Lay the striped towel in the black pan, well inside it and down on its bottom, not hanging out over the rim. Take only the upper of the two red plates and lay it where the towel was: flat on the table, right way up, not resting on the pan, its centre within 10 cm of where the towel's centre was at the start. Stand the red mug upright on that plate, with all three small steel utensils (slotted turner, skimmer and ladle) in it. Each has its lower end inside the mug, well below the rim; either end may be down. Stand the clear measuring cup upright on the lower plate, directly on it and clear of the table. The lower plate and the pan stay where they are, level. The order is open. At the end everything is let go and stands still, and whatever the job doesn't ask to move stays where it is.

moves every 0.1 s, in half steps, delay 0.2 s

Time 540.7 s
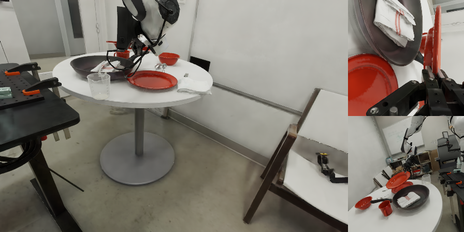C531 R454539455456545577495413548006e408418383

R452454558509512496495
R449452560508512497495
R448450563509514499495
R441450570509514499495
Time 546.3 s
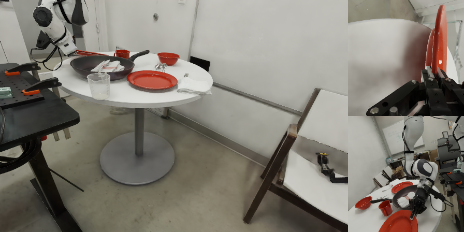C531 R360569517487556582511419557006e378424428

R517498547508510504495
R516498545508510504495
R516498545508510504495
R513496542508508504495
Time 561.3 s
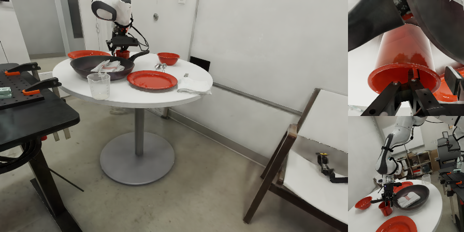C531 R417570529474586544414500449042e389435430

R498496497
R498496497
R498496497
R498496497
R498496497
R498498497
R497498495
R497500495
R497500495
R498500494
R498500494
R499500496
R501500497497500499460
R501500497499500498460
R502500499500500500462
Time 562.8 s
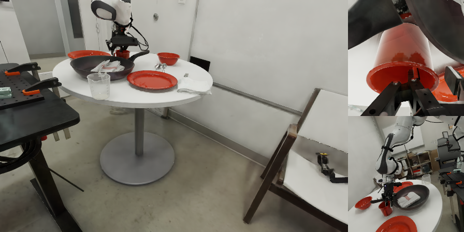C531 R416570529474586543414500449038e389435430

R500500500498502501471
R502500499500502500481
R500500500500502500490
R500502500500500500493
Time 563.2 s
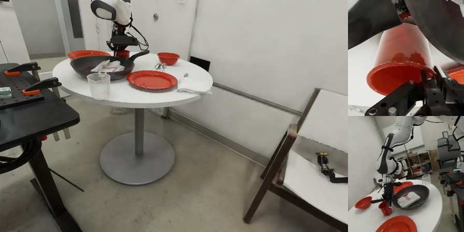C531 R416570528474587543414500449007e389435430

R500502500500500500493
R500502500500500500493
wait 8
R500470500
R500440500
R471414507
R443394512
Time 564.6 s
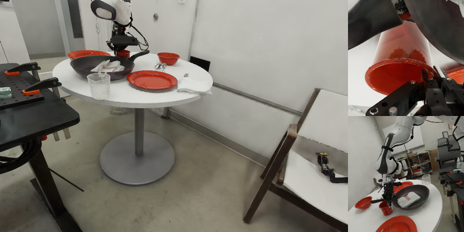C531 R417568528475586543414500449007e388433429

R413414514
R398442513
R396468509
R428486504
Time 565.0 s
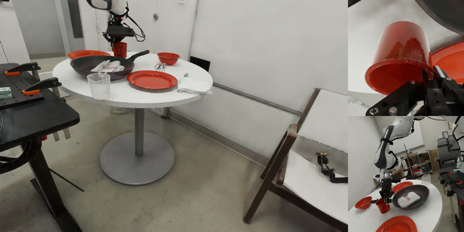C531 R407557532474586544414500449007e383427428

R431492508
R431490512
R420488520
R436486519
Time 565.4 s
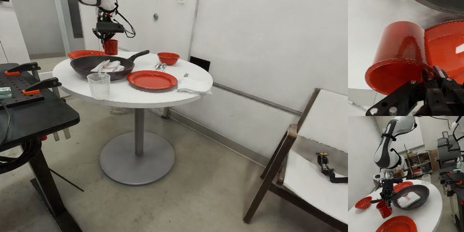C531 R395557533474587542414500448007e377424428

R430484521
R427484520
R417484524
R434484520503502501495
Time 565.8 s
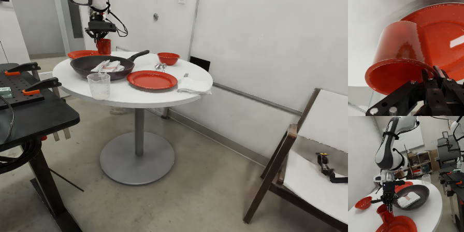C531 R383557535474587542414500448006e373424430

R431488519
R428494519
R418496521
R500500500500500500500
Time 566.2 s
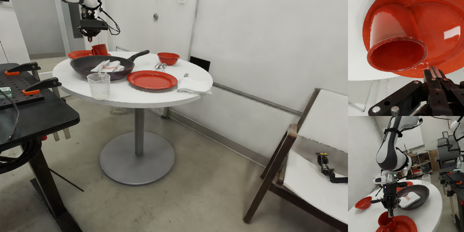C531 R372556538475587543414500448000e369423431

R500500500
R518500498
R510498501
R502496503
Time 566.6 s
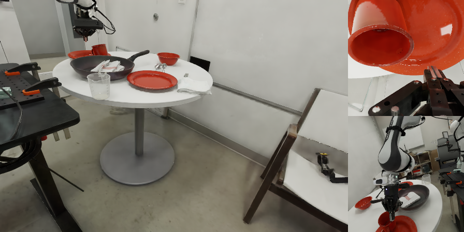C531 R369556538475587542414501449000e367423432

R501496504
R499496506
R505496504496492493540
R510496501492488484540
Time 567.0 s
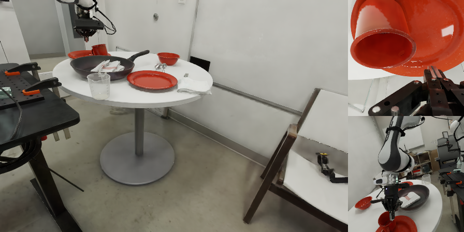C531 R369557538475587542414500449000e366423432

R516498499485482474538
R516496499479478468530
R516498499477476465521
R519498499474476464512
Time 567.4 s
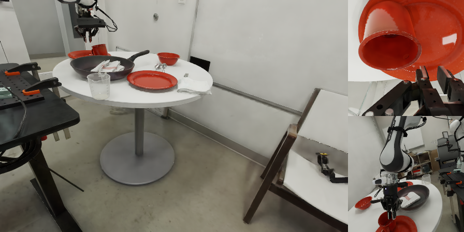C531 R372557537482592536419507442030e362423432

R523500499474476464500
R529504500471474464500
R529524504476480471500
R529544507483486478500
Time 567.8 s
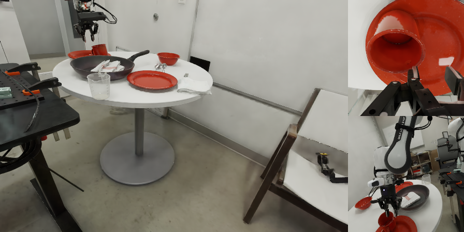C531 R374556535495597522429512430043e353423433

R522548512488492486500
R521552513492496491500
R517548515496498493500
R516542516497498495500
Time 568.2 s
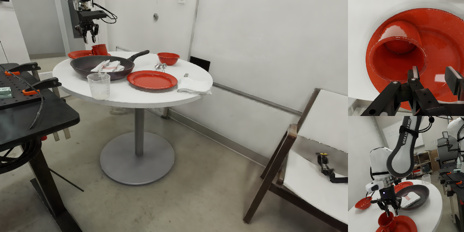C531 R377560534501599516434513425043e349425435

R511530517
R512526518
R511526519
R512526518
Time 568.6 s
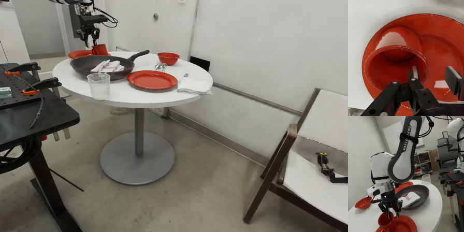C531 R378564533502599514435512425043e349428438

R512530518
R511532519
R509526521
R504520521
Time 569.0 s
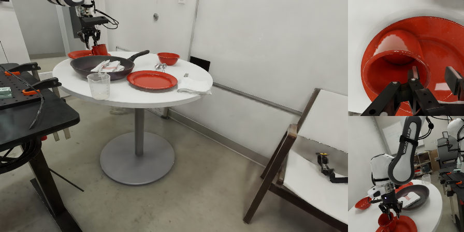C531 R379566533502599513434511425043e349430438

R503514522
R503512522
R502512521
R502512521
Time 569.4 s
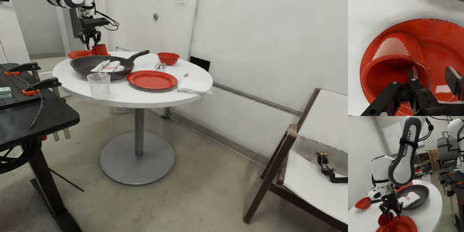C531 R379567533502599513434511425043e349431439

R502512518
R503510512
R504506507
hold
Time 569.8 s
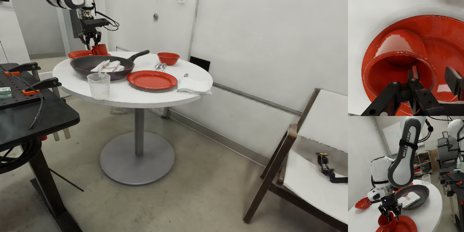C531 R379569535503599514435513425043e350432440

hold
R499496498
R498496497
R498496497
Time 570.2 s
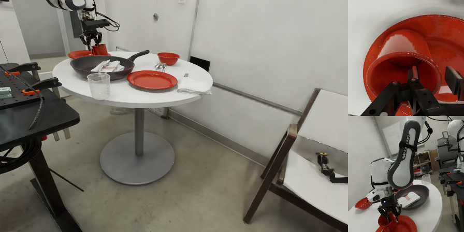C531 R380569536503599514435513425043e350433441

R498496497
R498496497
R499496496
R498496497
R498496497
R499496496
R499496496
R499496496
R499498496
R498498494
R498500494
R498500494
R499502491497502499460
R498502489497502499460
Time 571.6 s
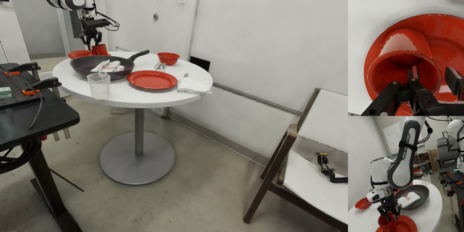C531 R380569536503599515435513425043e350433440

R499502491497502499461
R498500494497502499471
R499500496499502498480
R501498497499502498489
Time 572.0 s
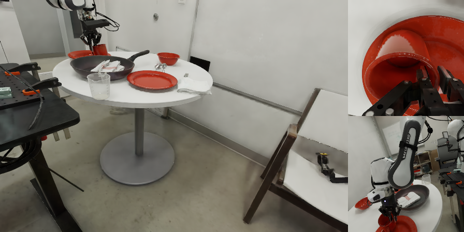C531 R380569535503599514435513425011e350433440

R499500496499502498494
R501500497499502498494
R494480499498504501494
R488460501501502504494
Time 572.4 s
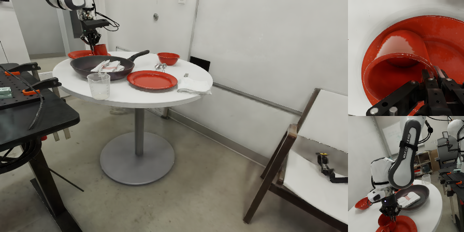C531 R380569535503599514436513425006e350432440

R460460505501502516494
R437464506502502525494
R440476507503502522494
R438486508504500524494
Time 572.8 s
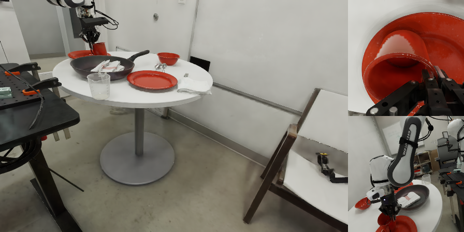C531 R376565535500599514434510425006e349430439

R442494507505500526494
R445496508505498526494
R457494507504498524494
R469500508502498518494
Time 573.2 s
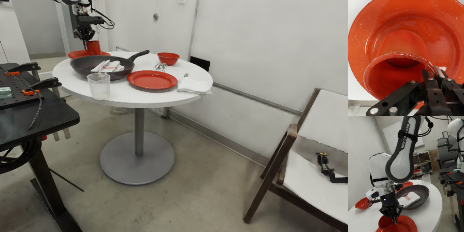C531 R367564536491598515433504426006e351429438

R478506510503498515494
R483510511503498512494
R486512512505498511494
R492518513504498509494
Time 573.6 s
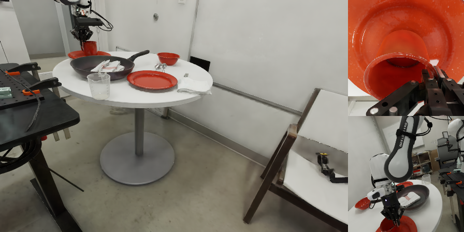C531 R363565535485598514433501426006e352429438

R494522513504500507494
R497526514503500505494
R497524517505500504494
R498520518506500506494
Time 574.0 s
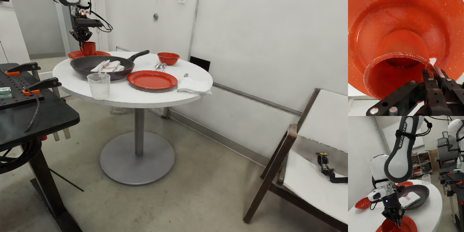C531 R362566535484598514433499426006e353429438

R500514522506500506494
R501510523508500504494
R502508525508498504494
R502508525508498504494
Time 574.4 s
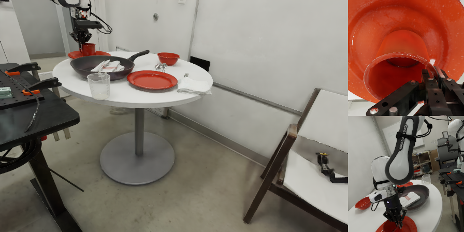C531 R362568534483598513433498426006e353430438

R503508522507500503494
R503508519
R500506514
R498504508
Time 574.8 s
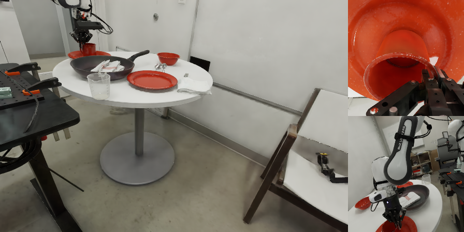C531 R362568536482597516433499426006e354431439

R498500504
hold
hold
hold
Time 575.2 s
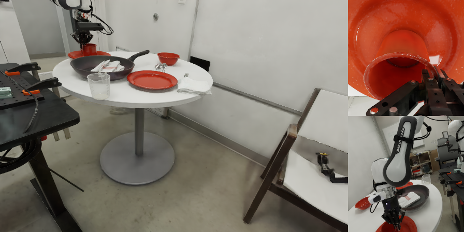C531 R362569537482597517433500426006e354432440

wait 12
R501498497500500500528
R501498497500500500528
R501498497500500500526
R501500497498500501517
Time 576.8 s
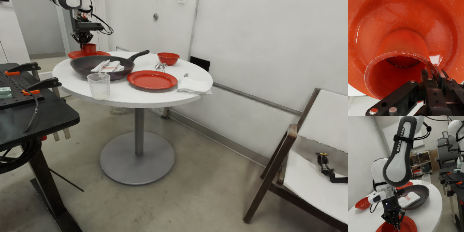C531 R362569537482597517433500426017e354432440

R499500496497500499508
R499502496
R498502497
R497502495
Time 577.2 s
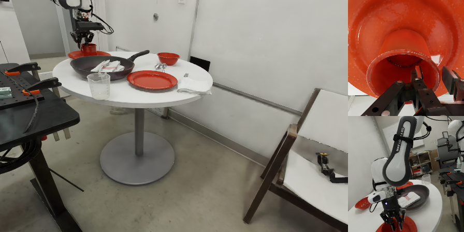C531 R362569537482597517433500426034e354432440

R498502497
hold
hold
hold
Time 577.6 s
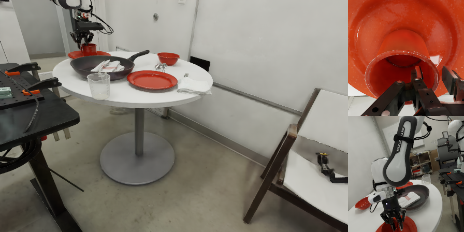C531 R362569537482597516433500426034e354432440

hold
hold
R499466503
R501434502
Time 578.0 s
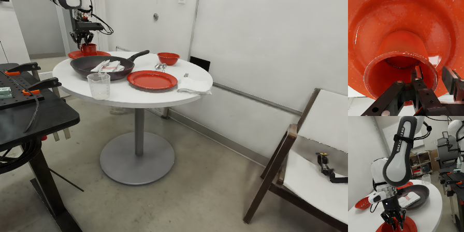C531 R362569537482597516433499426034e354431439

R518404498502504499500
R534386489502508499500
R559404477503514498500
R576430466503518498500
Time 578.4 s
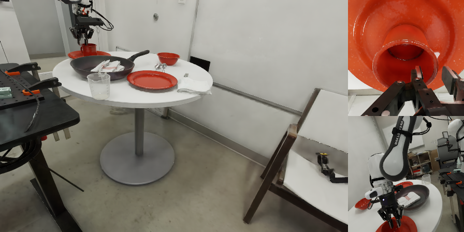C531 R364559539482597517431500427034e354427436

R584456461503522498500
R560480467502516499500
R562486473504518499500
R567486477506520498500
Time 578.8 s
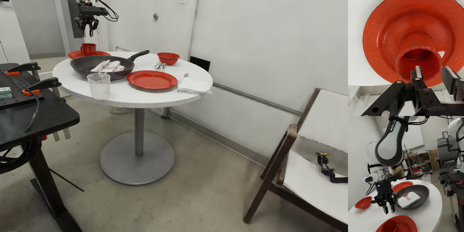C531 R376549535485597520425502434034e355420431

R579482478509524499500
R562484485509518499500
R565484486509520499500
R570486487509522499500
